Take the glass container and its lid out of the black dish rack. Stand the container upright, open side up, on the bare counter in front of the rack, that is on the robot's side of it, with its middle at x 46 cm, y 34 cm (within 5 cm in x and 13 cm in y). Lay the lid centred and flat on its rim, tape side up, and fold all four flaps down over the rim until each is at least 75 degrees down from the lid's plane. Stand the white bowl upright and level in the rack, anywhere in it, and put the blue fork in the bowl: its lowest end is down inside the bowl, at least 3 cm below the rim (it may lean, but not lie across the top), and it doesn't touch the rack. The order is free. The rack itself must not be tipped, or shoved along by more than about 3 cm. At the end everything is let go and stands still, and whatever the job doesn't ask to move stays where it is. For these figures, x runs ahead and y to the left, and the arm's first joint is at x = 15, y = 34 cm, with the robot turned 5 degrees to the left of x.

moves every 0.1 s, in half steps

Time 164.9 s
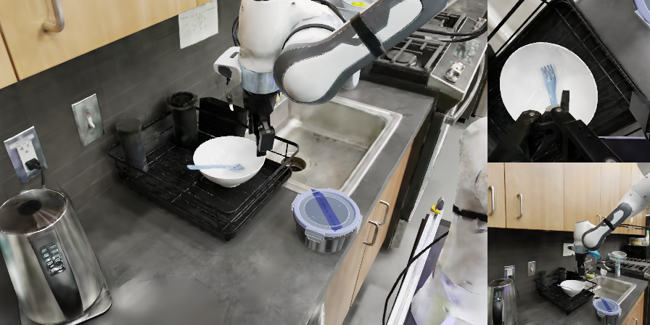C537 R507628439499598520526519405069e604515377

R558410474454462494520
R535430476464470495514
R516446479472476497505
R500468480482484499500
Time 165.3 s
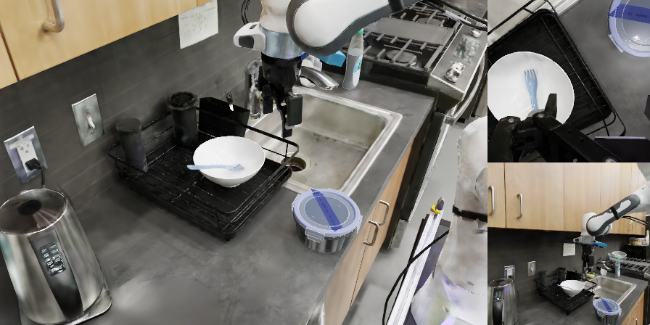C537 R515618438500600505538505408088e615517378

R491480482488490498500
R487488483490492498500
R485490485490494500500
R484490487492494501500
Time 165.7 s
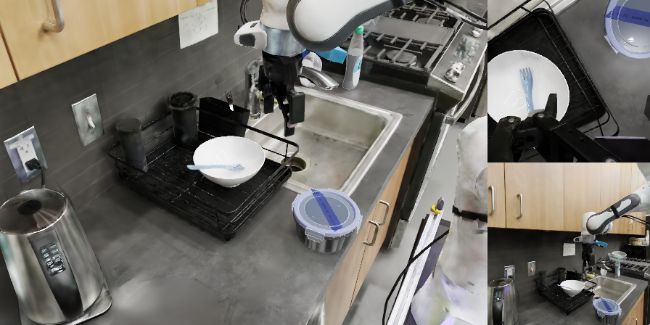C537 R515618437500600503541503409088e616517378

R484488489492496501500
R487490494494498499500
R490494498
R494500501
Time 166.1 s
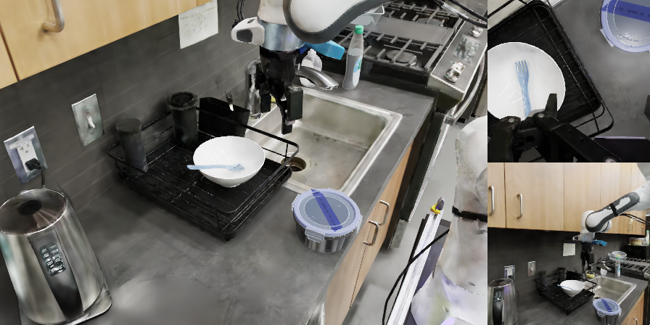C537 R514616435500600500542500409088e616517379

R497504504
R500504502
hold
hold
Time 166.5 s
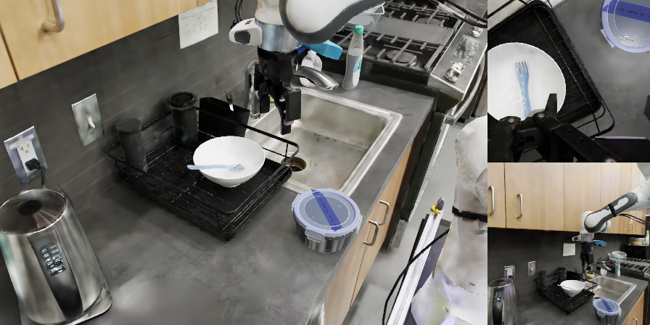C537 R514617435501600500542500409088e614517379

hold
hold
hold
hold
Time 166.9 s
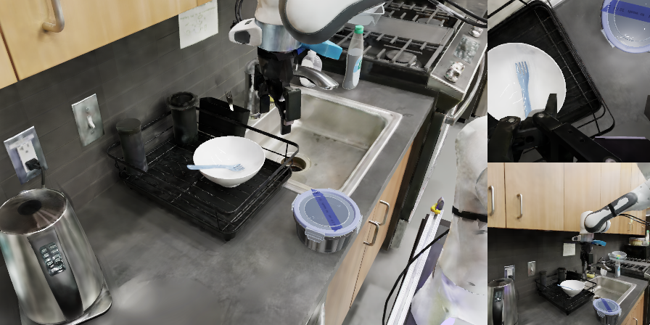C537 R513617436501600500542500409088e614517379

hold
hold
hold
hold
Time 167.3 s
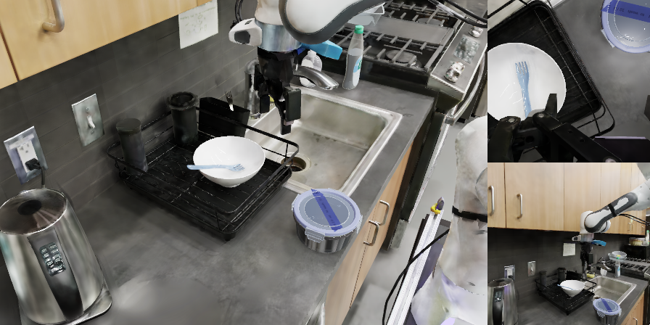C537 R513617436501600500542500409088e614517379

hold
hold
hold
hold
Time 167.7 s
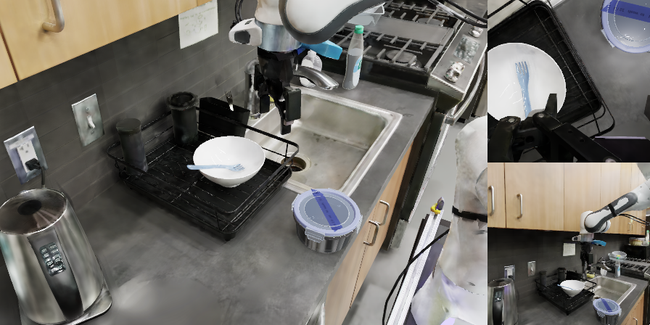C537 R513617436501600500542500409088e614517379

done
